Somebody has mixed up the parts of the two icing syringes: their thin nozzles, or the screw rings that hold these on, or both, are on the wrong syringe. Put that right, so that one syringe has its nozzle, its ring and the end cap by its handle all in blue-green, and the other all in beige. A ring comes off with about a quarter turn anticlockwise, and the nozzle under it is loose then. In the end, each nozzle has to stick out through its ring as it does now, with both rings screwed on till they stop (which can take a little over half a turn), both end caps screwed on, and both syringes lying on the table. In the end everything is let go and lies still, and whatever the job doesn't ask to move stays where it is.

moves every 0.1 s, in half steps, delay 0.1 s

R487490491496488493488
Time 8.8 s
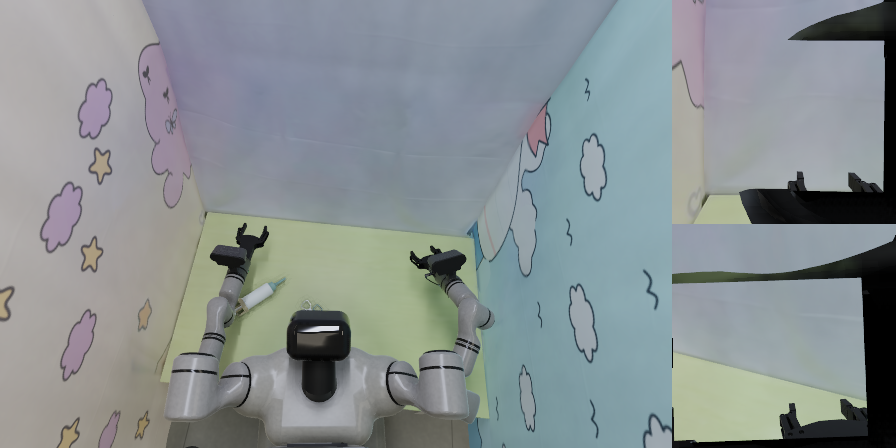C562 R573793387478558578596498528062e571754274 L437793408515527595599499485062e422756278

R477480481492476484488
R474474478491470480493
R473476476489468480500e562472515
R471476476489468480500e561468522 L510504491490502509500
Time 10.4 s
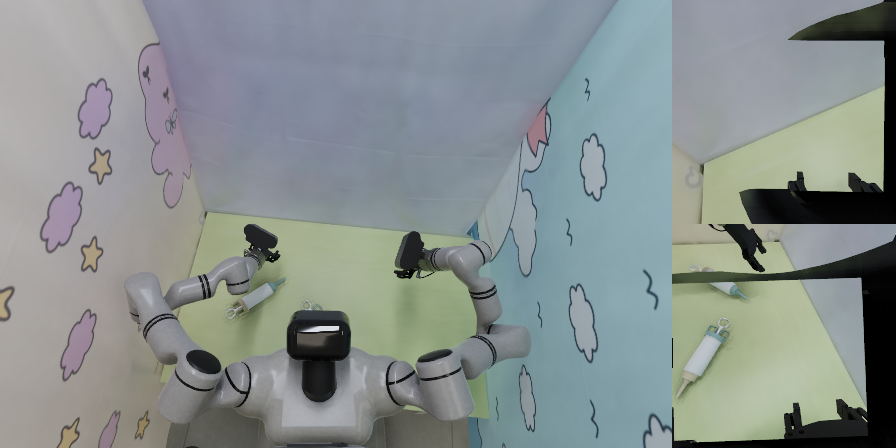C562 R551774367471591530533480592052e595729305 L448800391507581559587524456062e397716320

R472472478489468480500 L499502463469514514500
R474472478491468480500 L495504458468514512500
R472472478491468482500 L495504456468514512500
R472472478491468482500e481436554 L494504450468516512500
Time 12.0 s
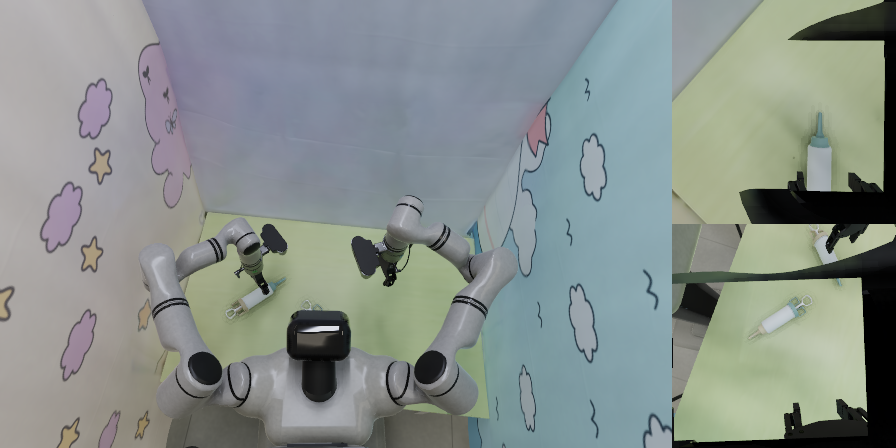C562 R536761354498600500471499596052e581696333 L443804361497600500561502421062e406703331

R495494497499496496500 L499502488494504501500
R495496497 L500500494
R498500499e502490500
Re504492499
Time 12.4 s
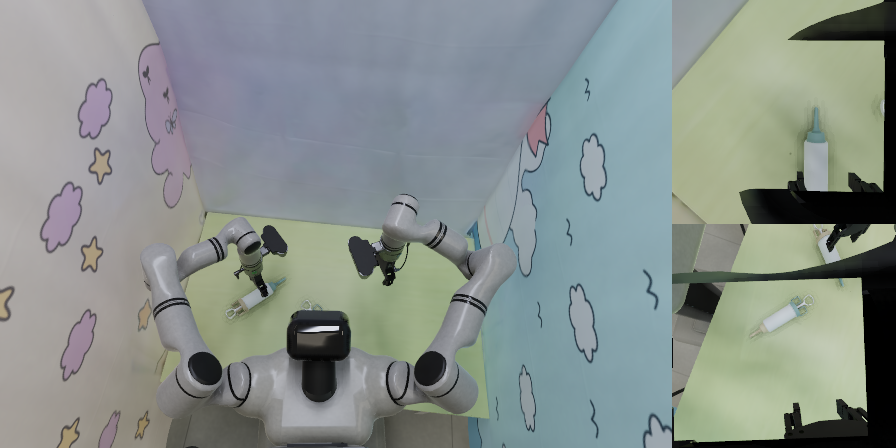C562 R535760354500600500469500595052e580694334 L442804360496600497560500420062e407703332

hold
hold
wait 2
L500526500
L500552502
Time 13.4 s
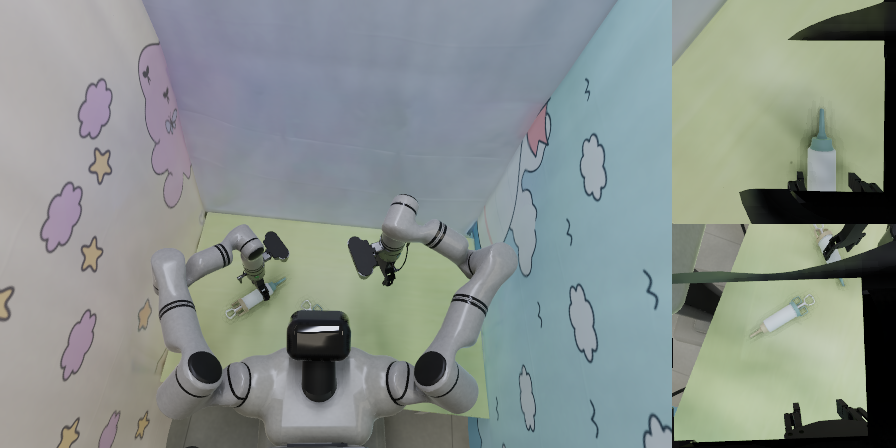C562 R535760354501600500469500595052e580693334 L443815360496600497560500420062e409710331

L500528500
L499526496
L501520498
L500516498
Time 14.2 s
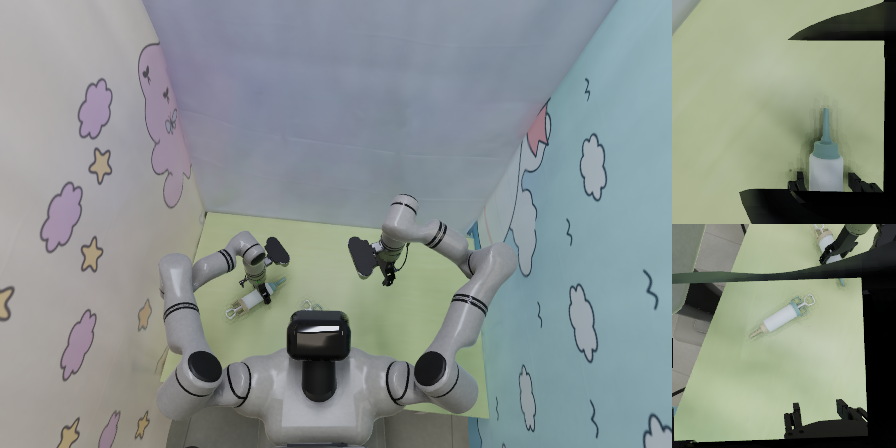C562 R535760354501600500469500595052e580693334 L443823360496600497560500420062e411715330

L500510498
L500504498
hold
hold
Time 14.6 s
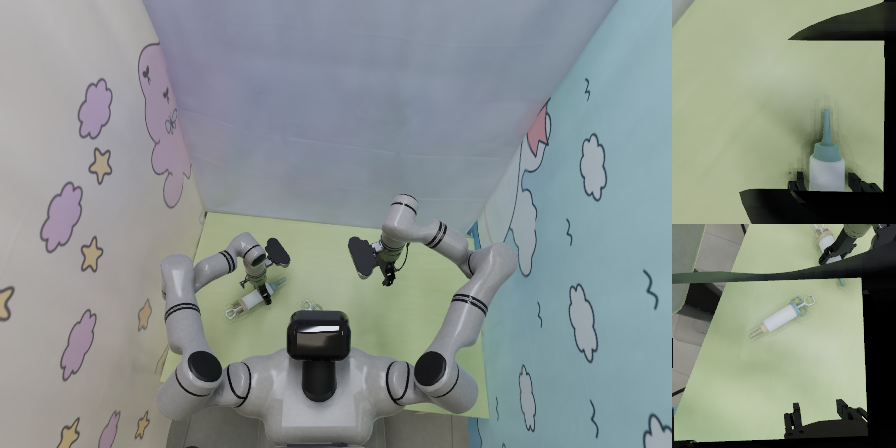C562 R535760354501600500469500595052e580693334 L443824359496600497560500420062e412717330

hold
R500500500500500500491 L498502500500500498460
R500500500500500500491 L498502500500500498460
R500500500500500500494 L498500500500498500460
L500498500500498500460
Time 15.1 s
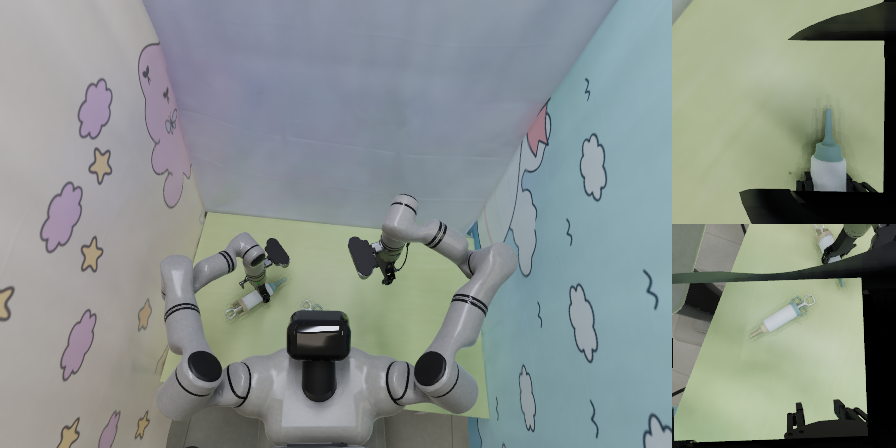C562 R535760354501600500469500595044e580693334 L443825359496600497560500420041e412717330

L500498500500500500460
L499500502500500500460
hold
hold
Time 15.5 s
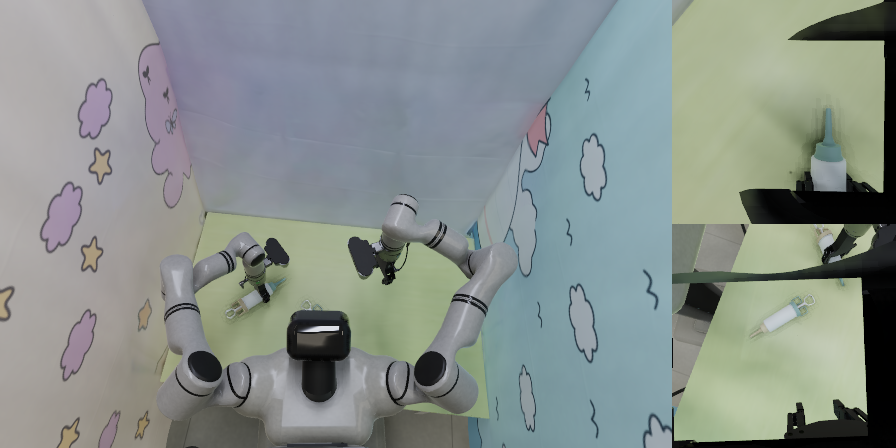C562 R535760354501600500469500595043e580693334 L442825360496600497560500420041e412717330

hold
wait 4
L504478501
L507456502501502498490
L528456520508502490490
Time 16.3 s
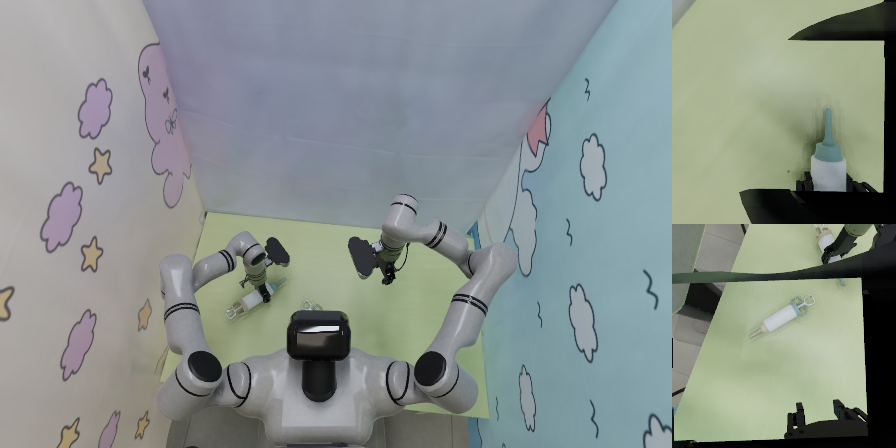C562 R535760354501600500469500595043e580692334 L444822359497600497560499420042e411716330

L541464531511500487490
Re505484497 L530480521508500490490
Re507482496 L532486521510500489490
L548484525512500482490
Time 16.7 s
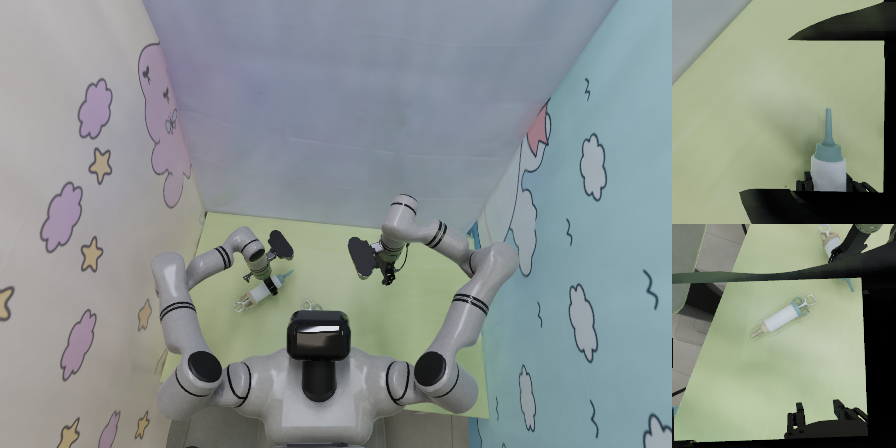C562 R535760354501600500469500595043e580691333 L451816364505600503559499419042e409713330

L562480532514502480490
L530490519508500490490
L537488515509500487490
L552480520514500480490
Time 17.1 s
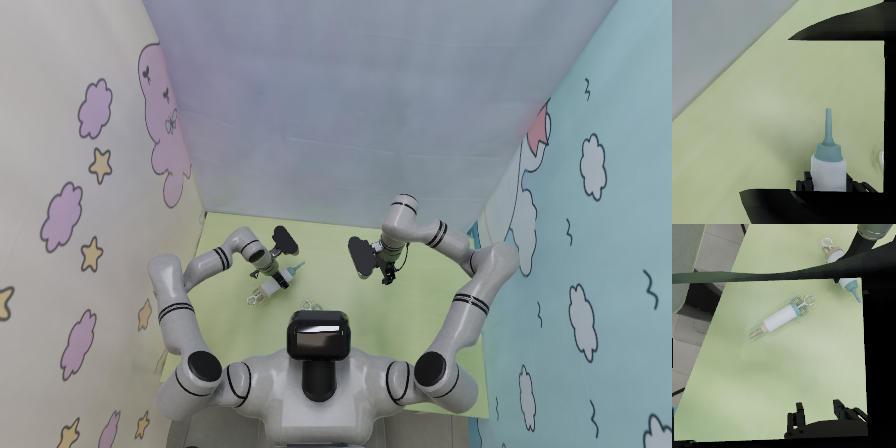C562 R535760354501600500469500595043e580691333 L461812369517598510559499419042e408714329

L555476523514502480490
R493500504500488500500 L551478522514500480490
R485500508498476500500 L559476522516500475490
R485500508500480500500 L549482514514502480490
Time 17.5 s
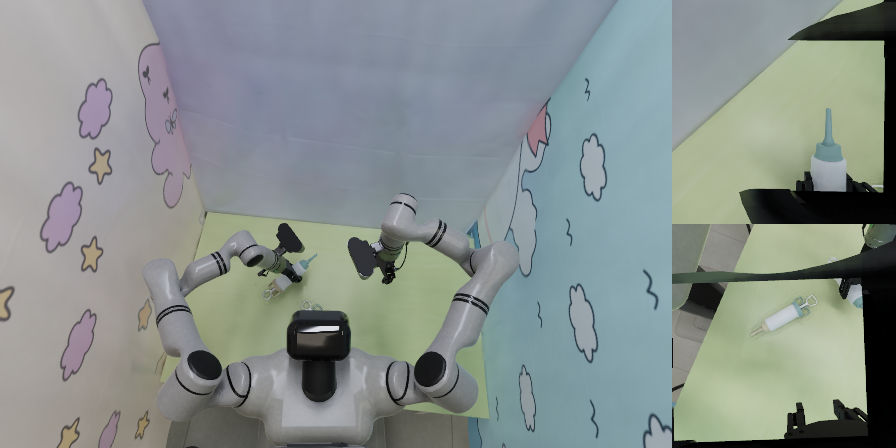C562 R534759355500600500463500593043e580690334 L473807373532593520558498418042e405716327

R484500510500476500500 L549482512514502480490
R479500514500468500500 L560474516516502473490
R484502508500480500500 L544482510512500481490
R484502508500478500500 L541484506514500480490
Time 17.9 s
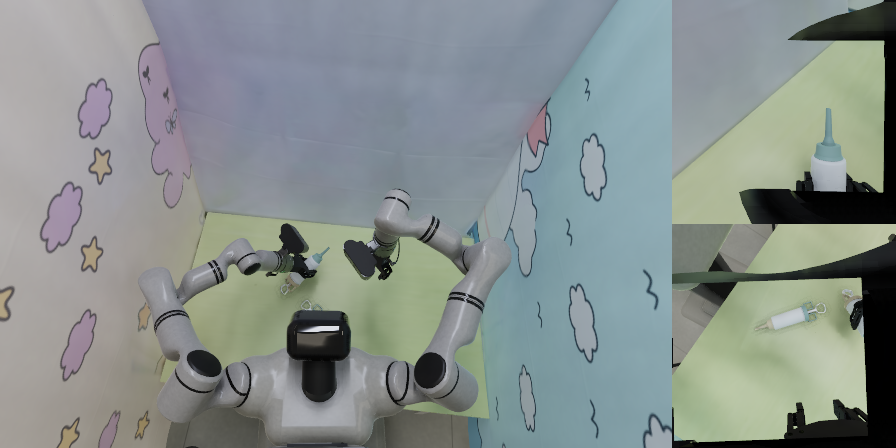C562 R531759357500600500446500584043e576690335 L484802377546584529556498417042e403721323

R479502514500466500500e479492507 L555476507520502472490
R473500515500462500500 L559474504521502468490
R473498515500464500500 L556476500519502468490
R473500515500464500500 L551476497519502468490
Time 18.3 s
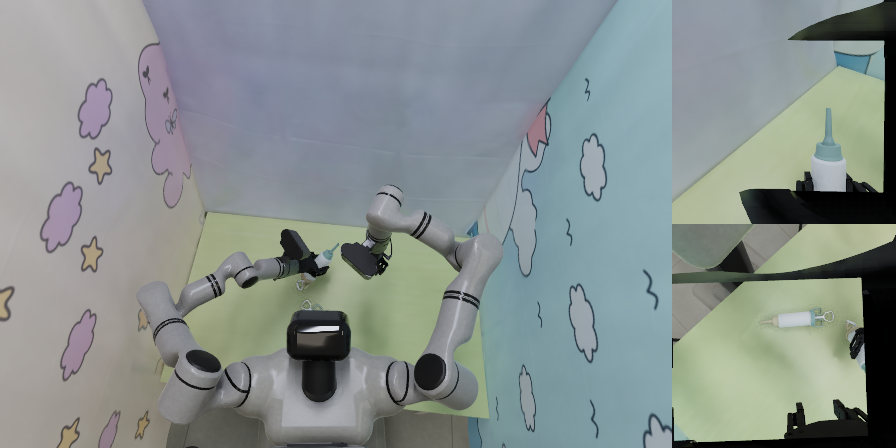C562 R527759360500600500427500568043e572689337 L495797378562569539555498416042e401727317

R473502517500464500500 L546478495519502468490
R475502515500464500500 L539482492518500466490
R475500515500462500500 L537480493520500466490
R473500515500462500500 L532478494521500468490
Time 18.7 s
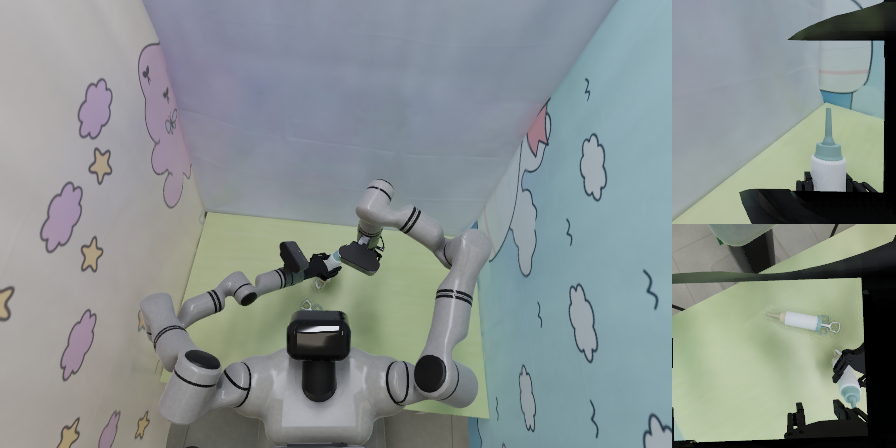C562 R522759363500600500411501545043e566689339 L505794376576547545552498415042e401732312

R473502515500464500500 L528472497523500467490
R473502515500464500500 L528476487523502467490
R475500515500464500500 L526482479523504467490
R475502515500464500500 L520488474521504468490
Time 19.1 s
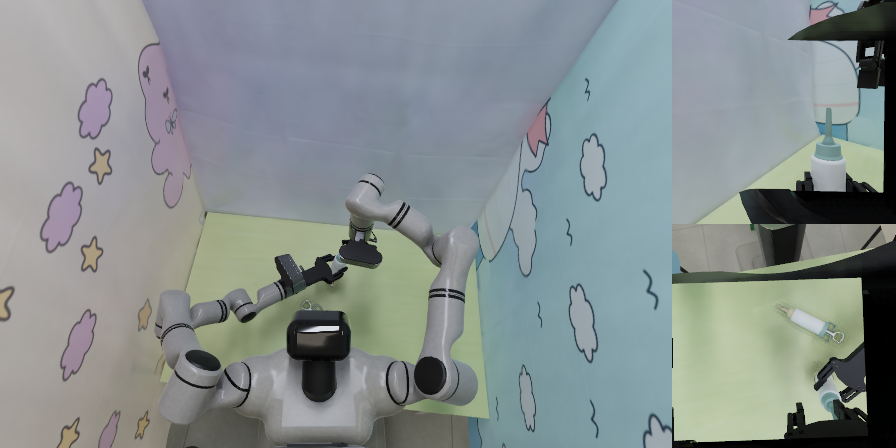C562 R516759366500600499402500518043e560688340 L509790375584521551552500415042e407735314

R475504515500464500500 L519488470521504468490e571570455
R475516515500464500500 L517490479511502479490e545550460
R475528515500466500500 L515500480502502493490
R485538508500482500500 L507496494
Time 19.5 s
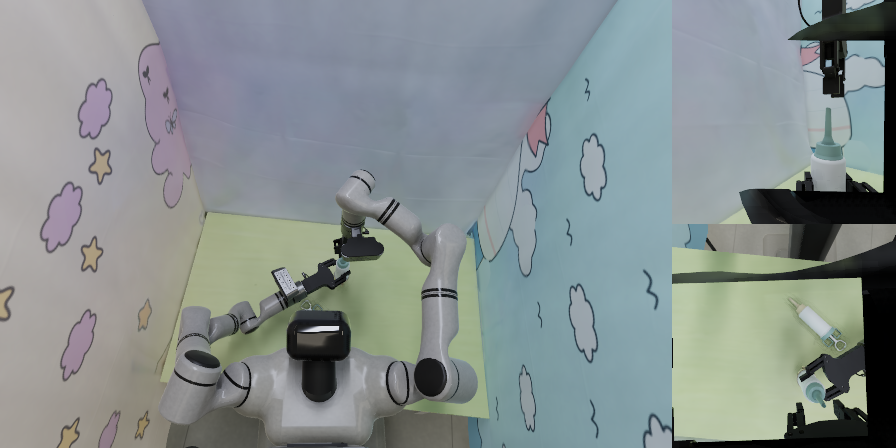C562 R512761370500600499400500491043e554689341 L512789372586501551551500414042e417745308

R494538500
R501536498
R500528498
R500524500 Le498508484
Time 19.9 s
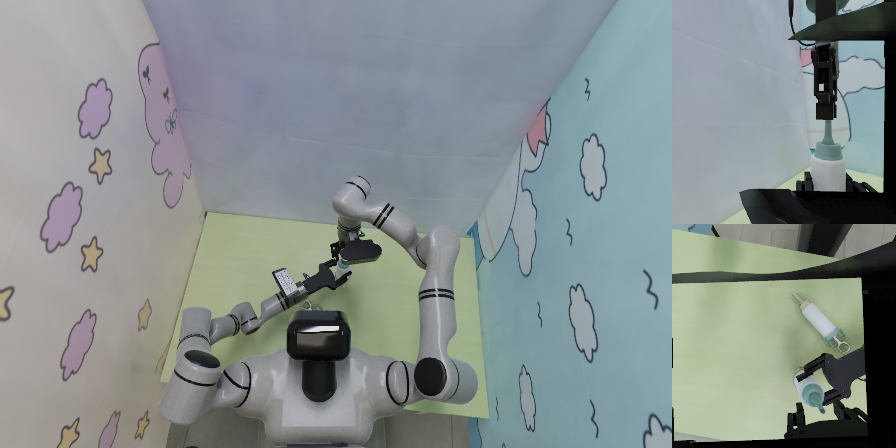C562 R510768370500600500401500486043e553692341 L512788371586500551551500414042e417746307

R500518500 Le498508484
R500516498 L500506494
R500514498
R500516498 L499498502
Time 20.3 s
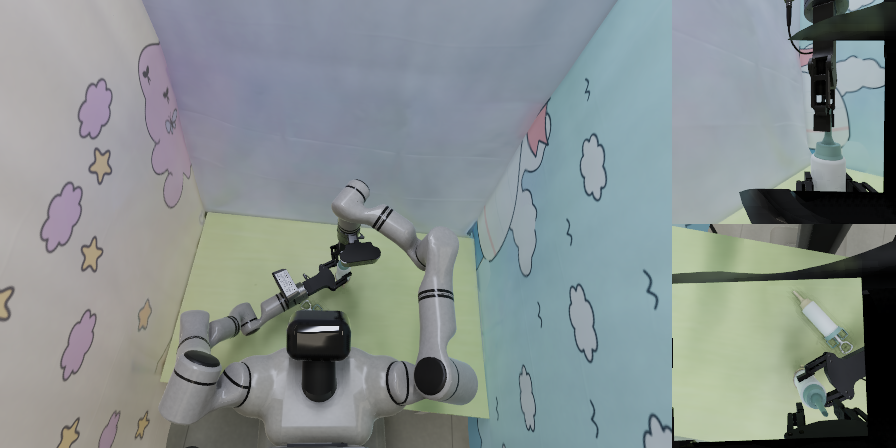C562 R510772370500600500401500486043e553694341 L512789371586500551551500414042e417746306

R502516500 L499498502
R502512500
R500506500
hold
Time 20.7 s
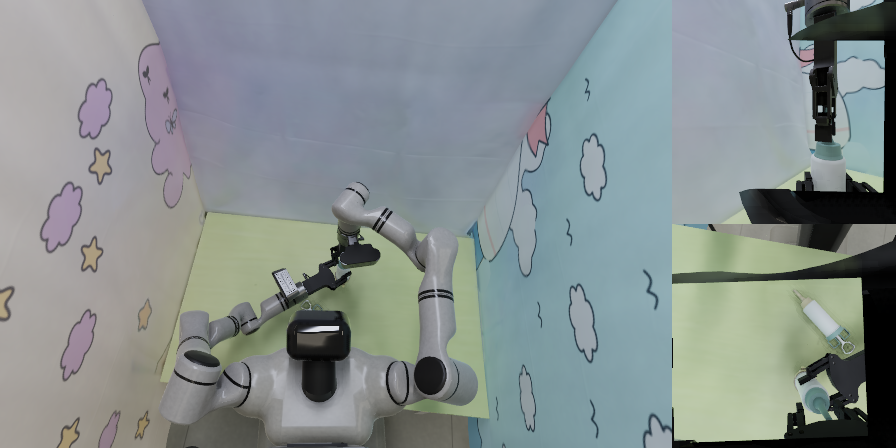C562 R510774370500600500401500486043e553695341 L512788371586500551551500414042e417747306

hold
hold
R500506498
R497512497
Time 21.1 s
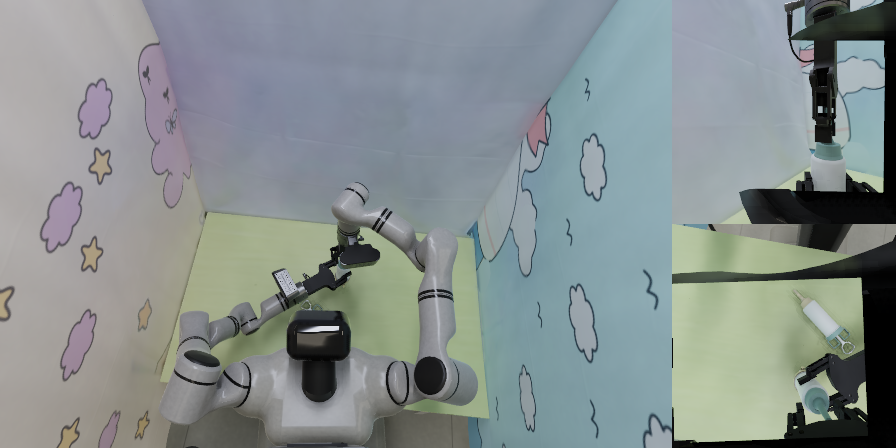C562 R510774370500600500401500486043e553696341 L512788371586500551551500414042e417747305

R497516497500498500500
R497514497
R499512496
R499508496
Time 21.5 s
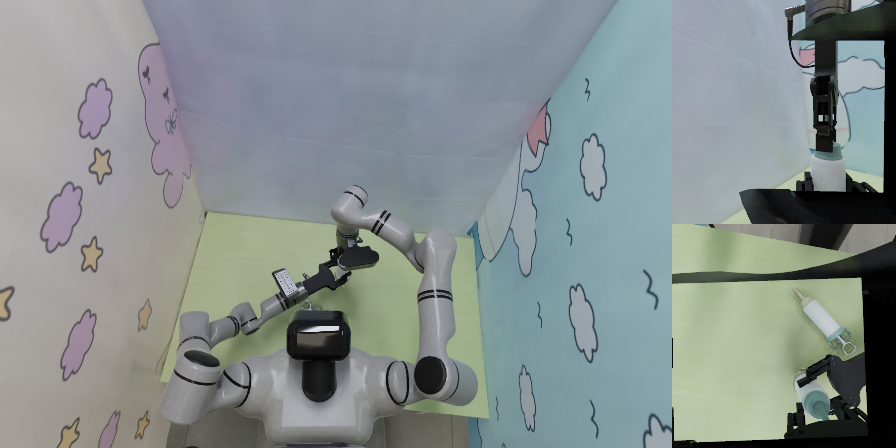C562 R510777370500600500401500485043e553697341 L512788371586500551551500414042e417747305

R500504498
hold
hold
hold
R500500500502500500460
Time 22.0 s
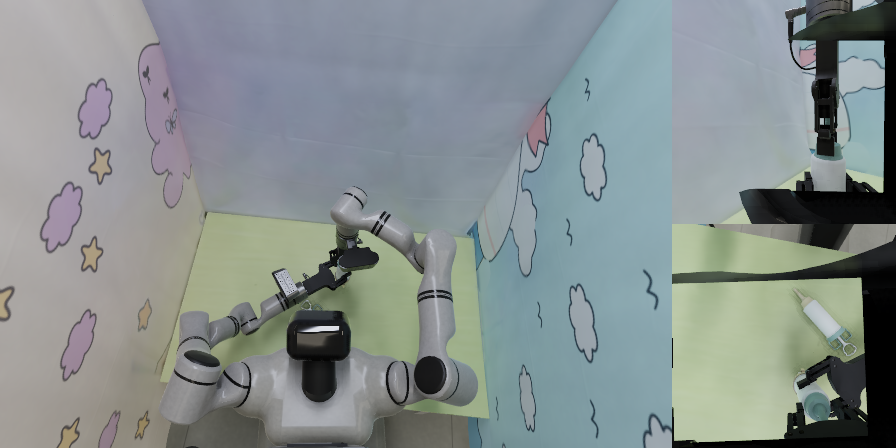C562 R509777370500600500401500485043e553698341 L512788371586500551551500414042e417747305

R500500500502500500460
R500500500500500500472
R500500500500500500472
R500500500500500500472
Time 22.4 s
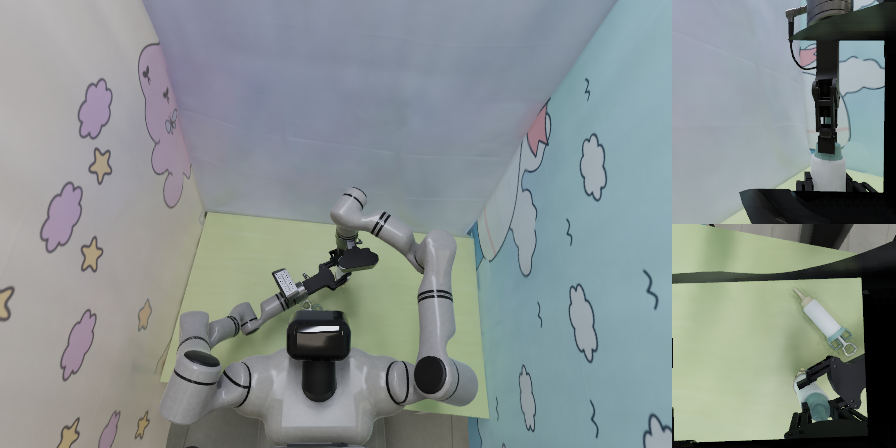C562 R509777369500600500401500485029e553698341 L512788371586500551551500414042e417747305

hold
R500500500500472500490
R500500500500444500490
R500498500500424500490
R500498500500406500490
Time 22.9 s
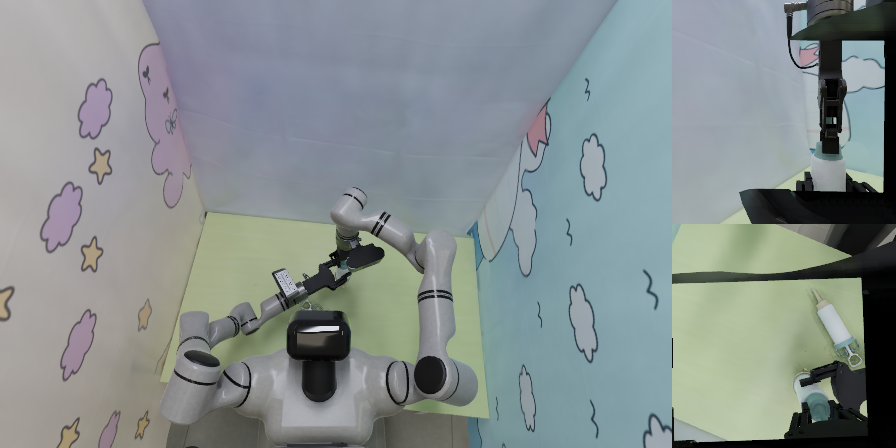C562 R509778369500600500410500456029e553697341 L512789371586500551551500414042e417747305

R500498500500406500490
R500496500500412500490
R500496500500420500490
R500496500500424500490
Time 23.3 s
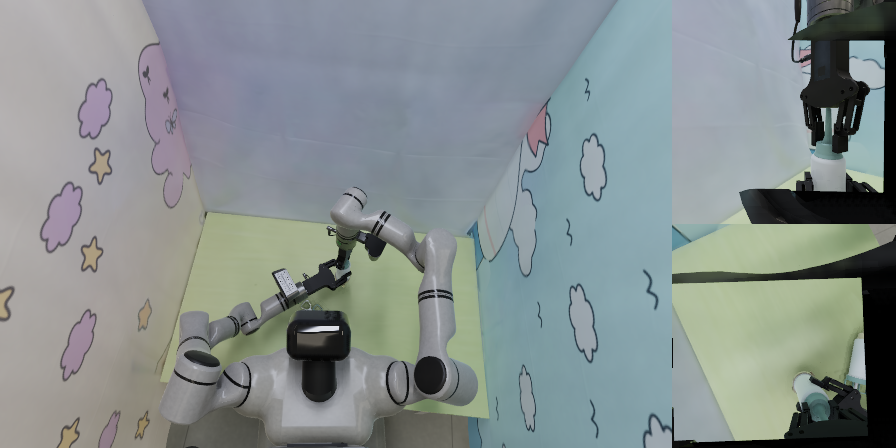C562 R509777369500600500461500408029e554697341 L512788371586500551551500414042e417747305

R500498500500428500490
R500498500500432500490
R500496500500438500490
R500496500500442500490
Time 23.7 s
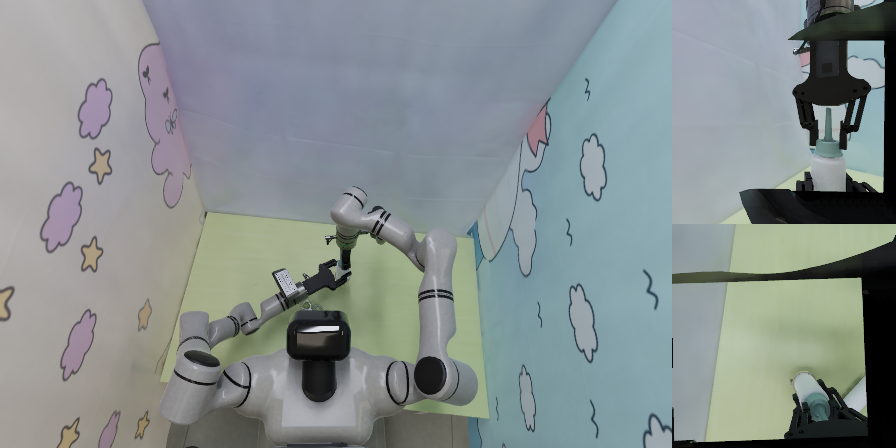C562 R509777369500600501515501401029e554696341 L512789371586500551551500414042e417747305

R500498500500448500490e498508500
R500498500500450500490e498510500
R501500498500474500490
hold
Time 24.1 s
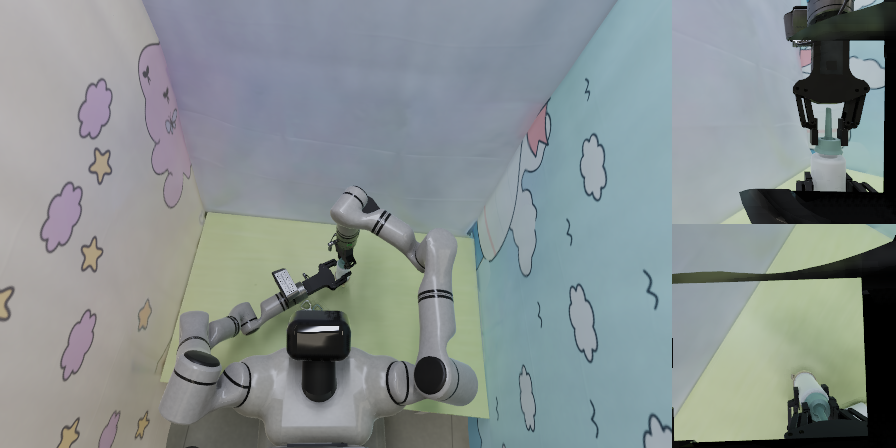C562 R510776370500600501550501413029e554697341 L512789371586500551551500414042e417747305

hold
hold
hold
R500500500498500500514
R500500500498500500509
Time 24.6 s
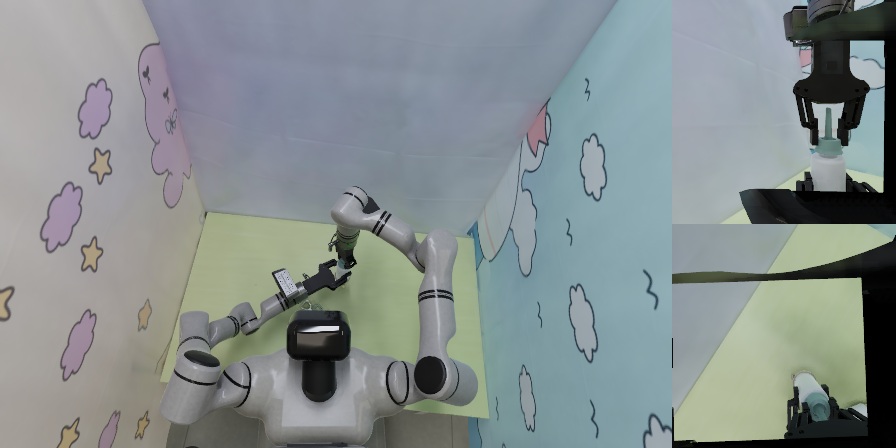C562 R510776369499600501551501414029e554697341 L512789371586500551551500414042e417747305

R500500500500500500506
hold
hold
hold
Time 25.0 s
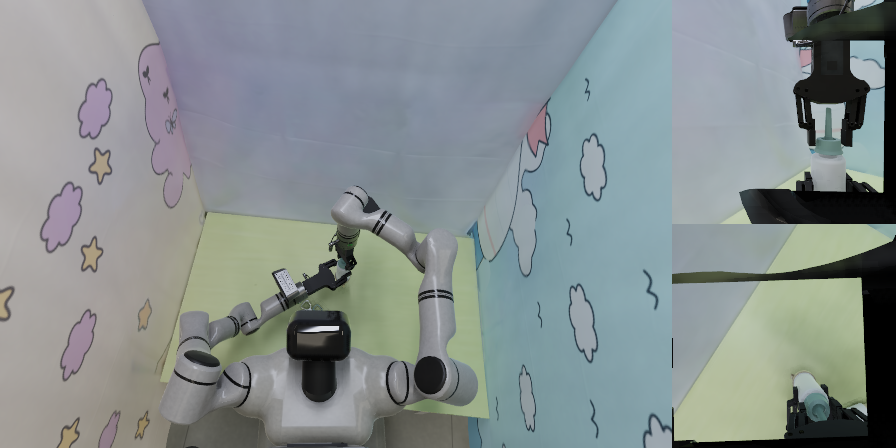C562 R510776369500600500551501414037e554697341 L512788371586500551551500414042e417747305

R498494500
R498486500
R500476500
R502472500
R500482500
R500494500
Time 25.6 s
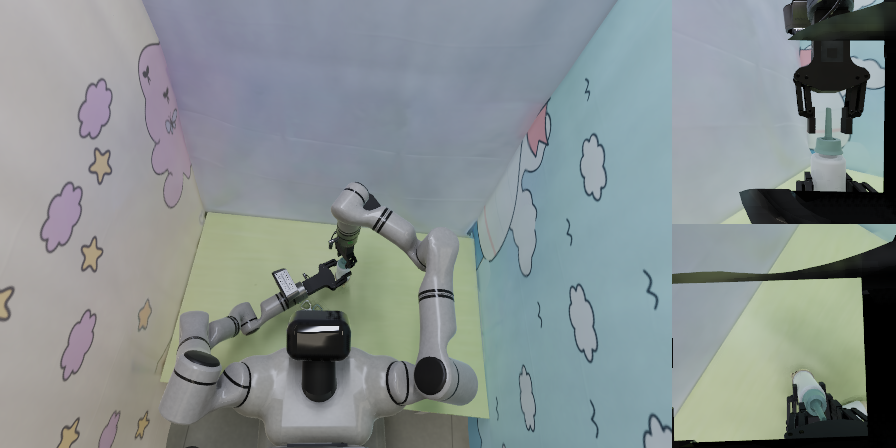C562 R510772369499600500551501414037e554695341 L512788371586500551551500414042e417747305

hold
hold
R500498500500500500464
R500498500500500500464
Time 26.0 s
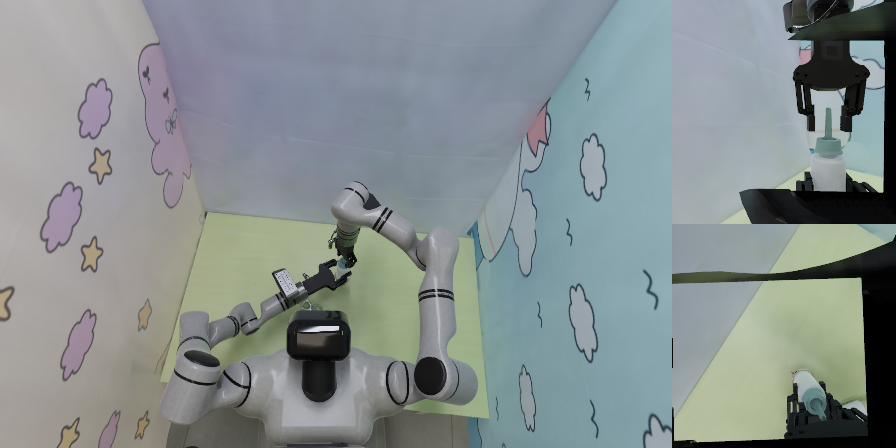C562 R510772369499600501551501414030e554694341 L512788371586500551551500414042e417747305

R500498500500500500477
R500500500500500500494
R500500500500500500494
R500500500500500500494
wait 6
R500484500
R500468500
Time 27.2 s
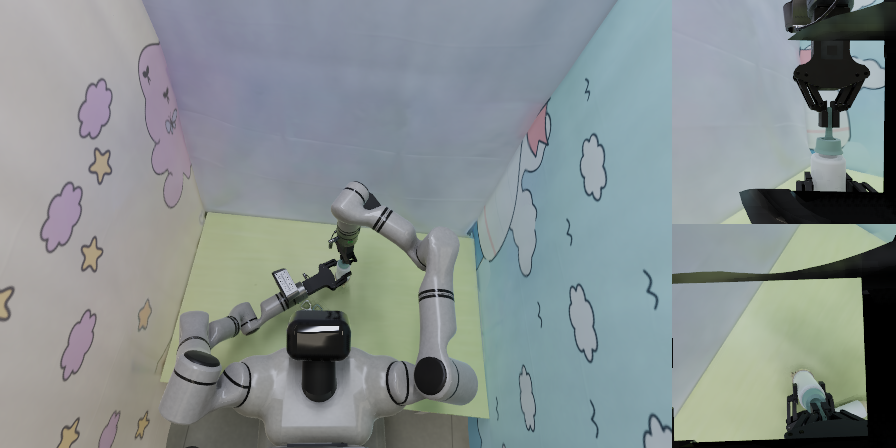C562 R510771369499600500551501414007e554694341 L512788371586500551551500414042e417747305

R504464499
R509466496
R520476489 L498502507492500510490
R525484485 L493504514486500520490
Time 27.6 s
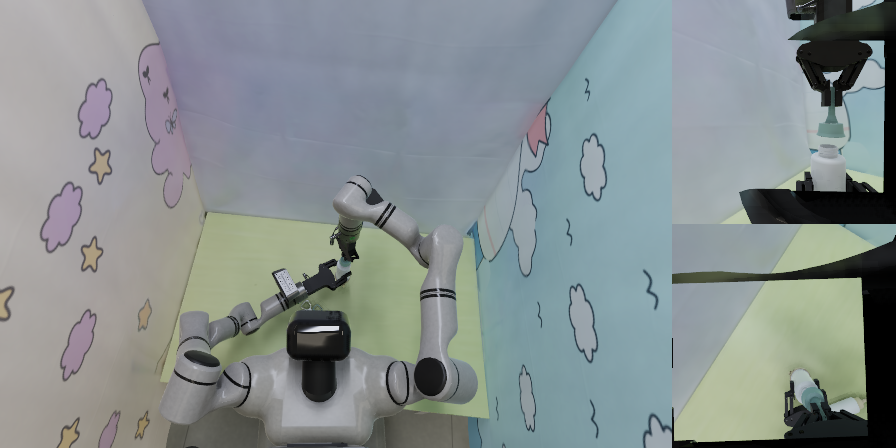C562 R511764368499600500551501414007e555691341 L513788371586502551551500414042e415746306

R542494479 L481508521483498529490
R551498473 L475514525482496534490e446462507
R558502469 L472514521481498532490e457462511
R558502469 L467520517480498534490
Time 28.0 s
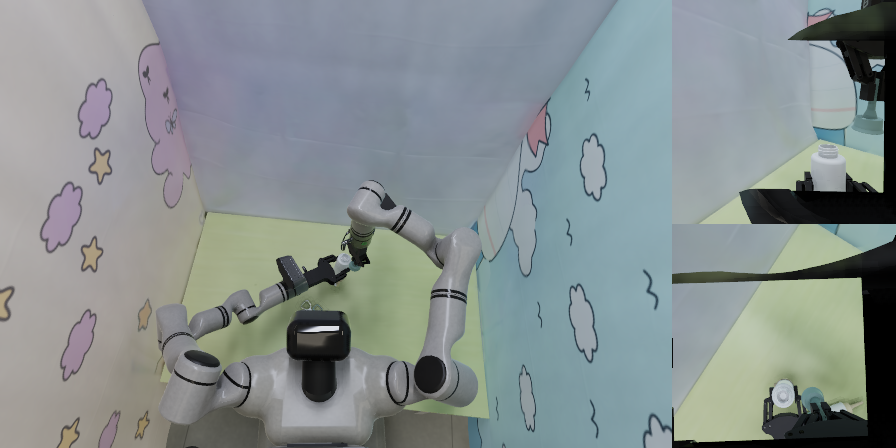C562 R519763363499600501551501414007e564690339 L510789375583524550552498415042e405739308

R558510469 L465520515480498534490
R558516469 L462518514479498532490
R549530473 L457520511482498534490
R542542477 L455518509482500534490
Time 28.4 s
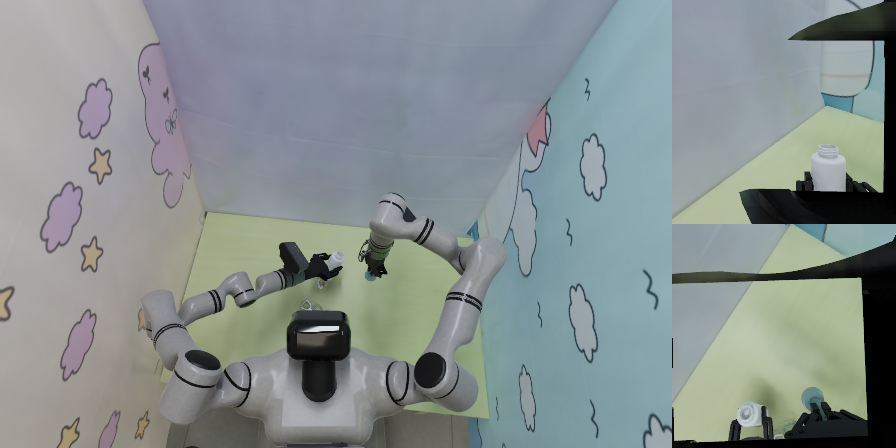C562 R530765357499600501551501414007e576693335 L504794377574551545554497416042e401729315

R529554484 L450522506481500532490e505418561
R520560491e515546488 L444518508481498532490
R506564492e506550492 L441520503481498532490
R500566494 L440520501483498531490
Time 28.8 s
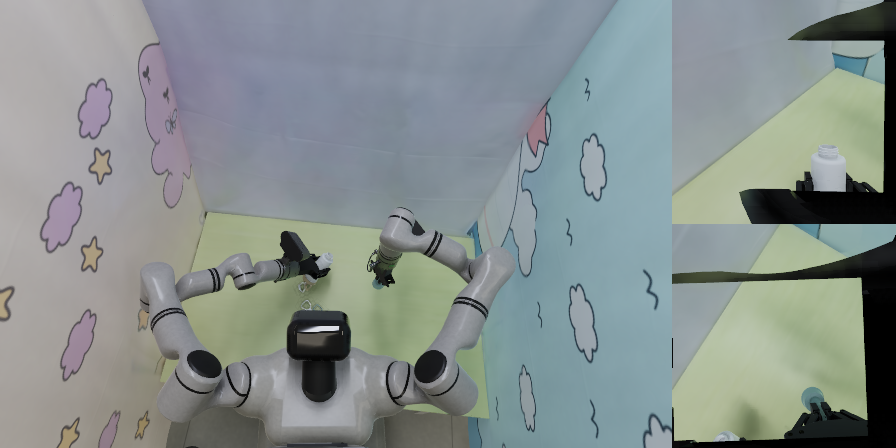C562 R535776354500600501550501414007e582700332 L493799377559572536555496417042e402714326

R499566496 L435522498483498531490
R499564496 L434524492481498532490
R499540496 L460512496488498519490e507496504
R499538496 L463512493490498517490e497512497
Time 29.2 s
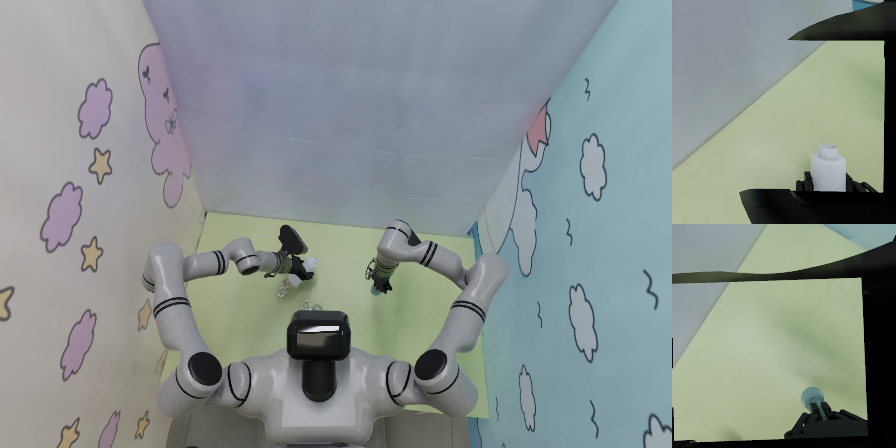C562 R535788354499600501551501414007e583707330 L481804376542587526557498418042e407702332

R500548500 L441530478483498523490
R501542496 L448526480486498520490
R500540498 L456518482488498518490
R500546498 L445522477485500520490
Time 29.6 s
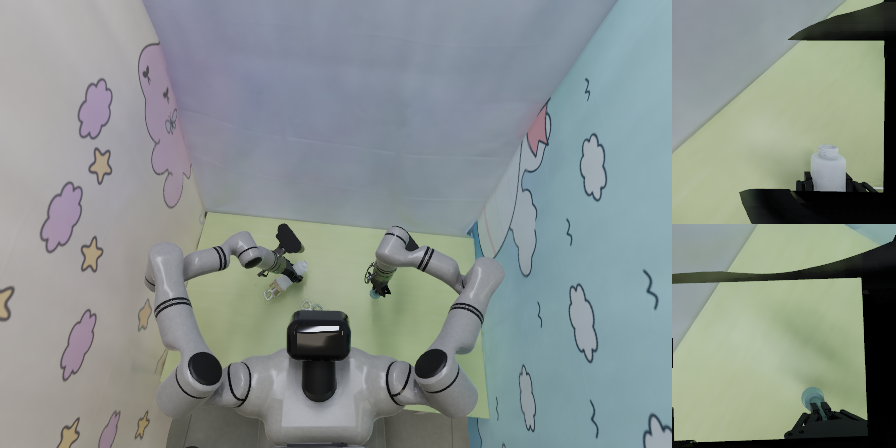C562 R535796354499600501550501414007e582712329 L471808373529594519558498419042e408703332

R499544496 L445522479486500520490e504514501
R499542496 L447522476486498520490e503520497
R500544498 L438526468485498520490
R499544496 L436524469486498520490
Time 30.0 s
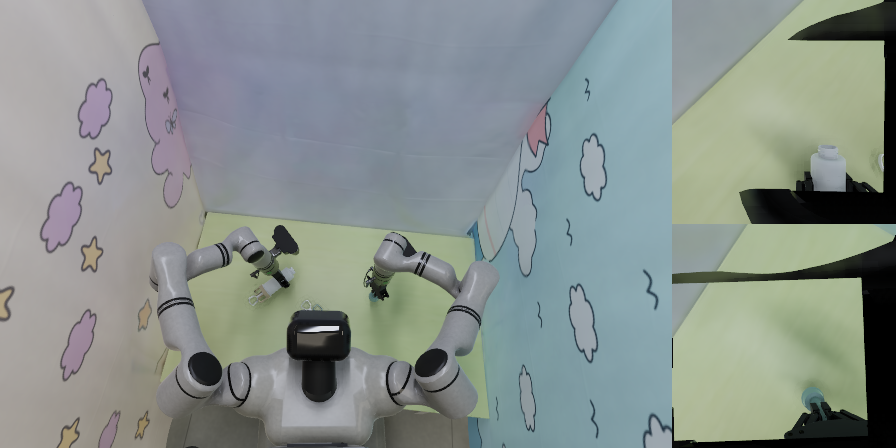C562 R535804354499600501550501414007e581716328 L459813368515599509559499419042e410705333

R499544496 L443520469488500519490
R499542496 L450518473490500517490
R499538496 L462514479491500513490e501518498
R499528496 L471510483492500510490e499520494
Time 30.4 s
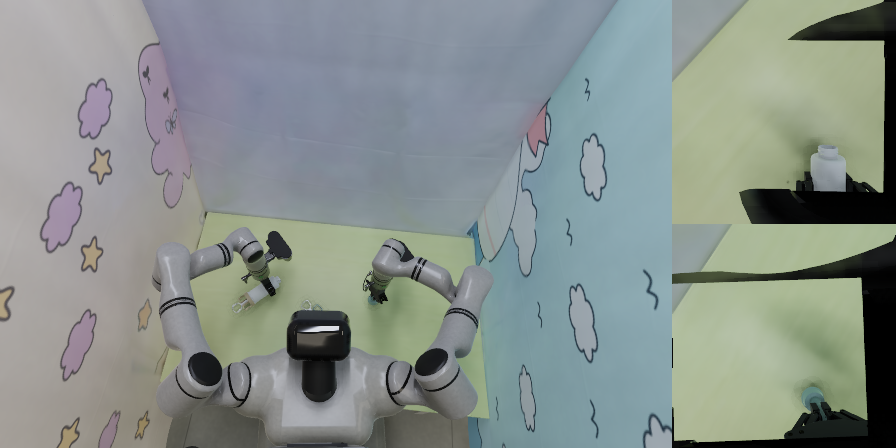C562 R536813354499600501550501414007e580720327 L448817363502600501560500420042e411706333

R499526496 L480518485496500507490
R500524498 L487522491
R499522496 L493522496499500502490
R500518498 L493518496
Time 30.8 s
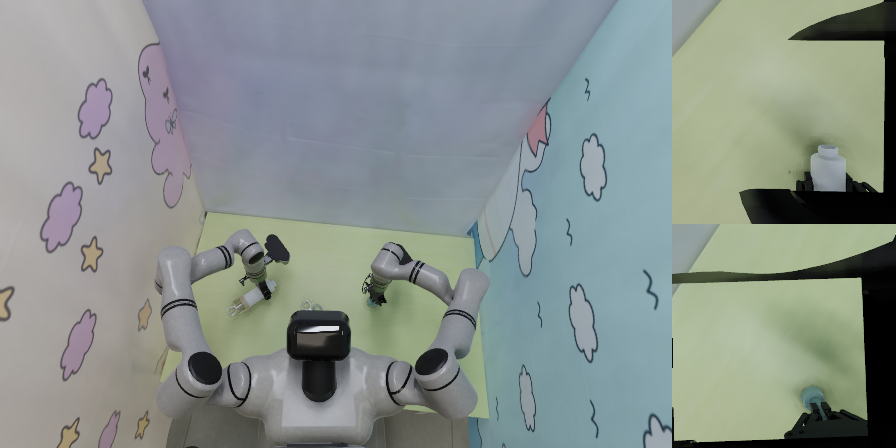C562 R535818354499600501550501414007e579723326 L444820360498600499560500420042e411709332

R500516498 L497514495
R500514498 L495512495499500502490
R499514496 L493512498
R500514498 L495514497e502522493
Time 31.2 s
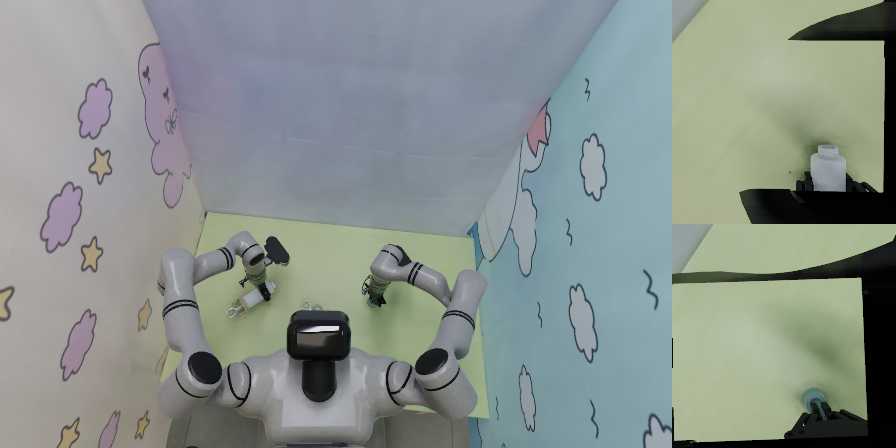C562 R535820354499600501550501414007e578724325 L443822360497600498560500420042e412711332

R501512498 L495512497498500500490e500520494
R501508498 L494508493
R501504496 L497502497
hold
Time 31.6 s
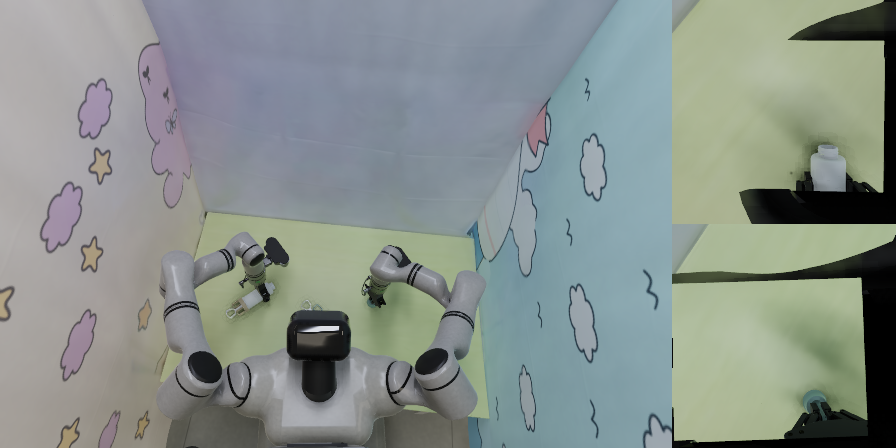C562 R535822354499600501550501414007e578725325 L443824360497600497560500420042e412714331

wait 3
R500502498500500498536 L500500498498500500521
R500502498500500498536 L500500500500500500521
R498500500500500500528 L502500501500500500518
R500500502500500500509
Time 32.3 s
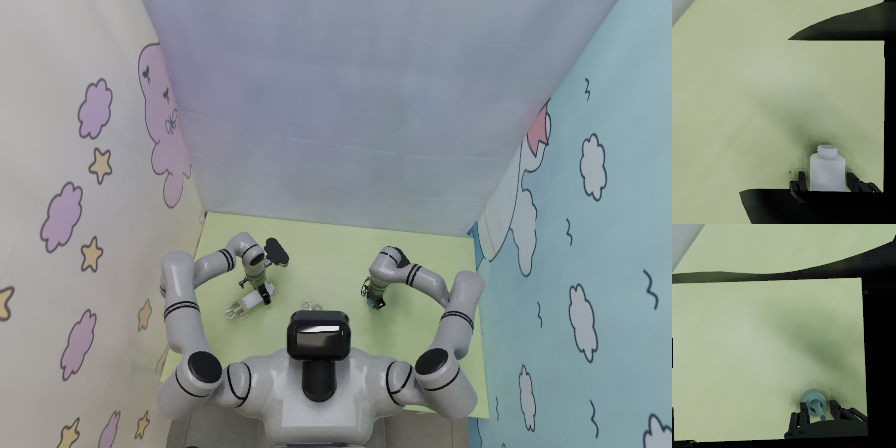C562 R535822353500600500551500414037e577725325 L442824359497600497560499420059e412714331

hold
hold
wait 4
L500470500
L502440501
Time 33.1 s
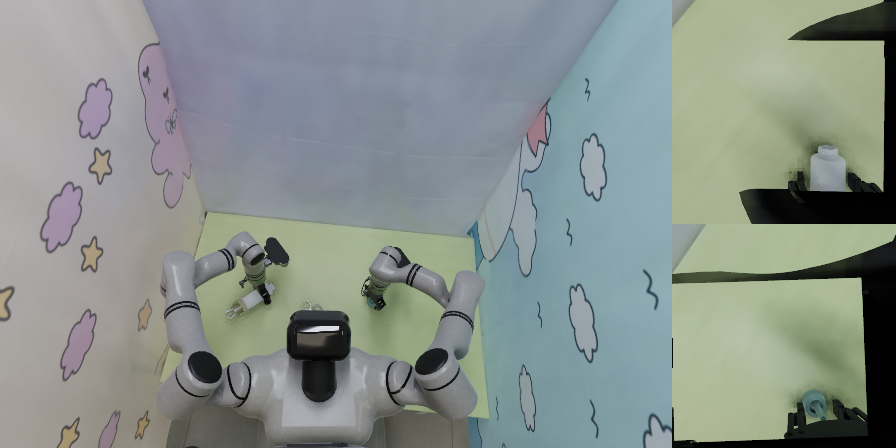C562 R535822354500600500551500414042e577725325 L443823359497600496560499420061e412713331

L498446509
L502452501502506501500
L515446492500512502500
L534462487502524500500
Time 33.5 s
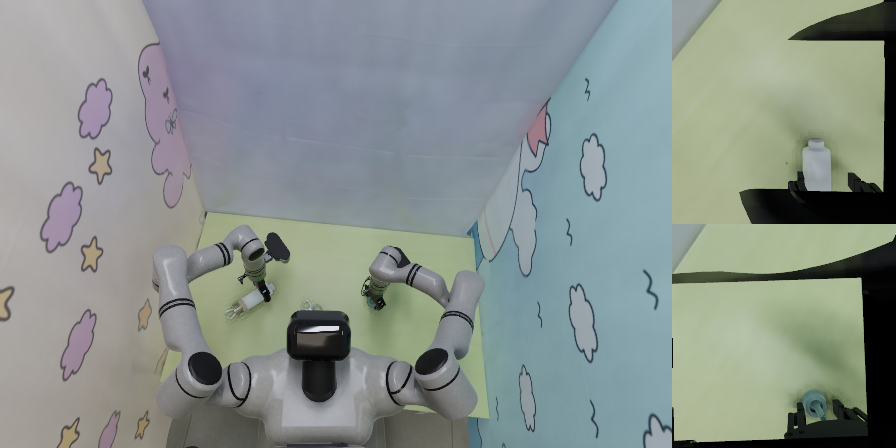C562 R535822354500600500551500414042e577725325 L445812358496600496557499418061e410707333

L545486480502532500500
L550498471500536500500
L554500470500538502500
L554502470500538502500e535516510
